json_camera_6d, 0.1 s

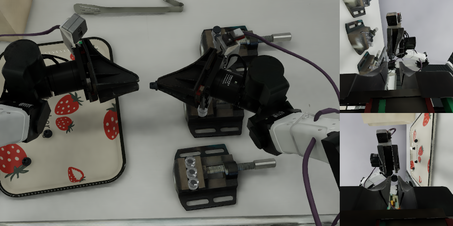R -10 -59 769, -91 -36 23, 7 41 91, 16. L -72 -62 758, 95 -24 19, 8 -38 -92, 24. Camera 857, 2 -37 -93
{"right": {"position": [-0.010, -0.059, 0.769], "rotation": [0.416, -0.840, 0.348, 0.067, 0.409, 0.910], "gripper": 0.016}, "left": {"position": [-0.072, -0.062, 0.758], "rotation": [-0.293, -0.891, 0.347, 0.082, -0.385, -0.919], "gripper": 0.024}}

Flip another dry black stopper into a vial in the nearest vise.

{"right": {"position": [0.004, -0.060, 0.765], "rotation": [0.374, -0.902, 0.215, 0.293, 0.335, 0.896], "gripper": 0.000}, "left": {"position": [-0.105, -0.052, 0.763], "rotation": [-0.255, -0.933, 0.254, 0.320, -0.330, -0.888], "gripper": 0.025}}
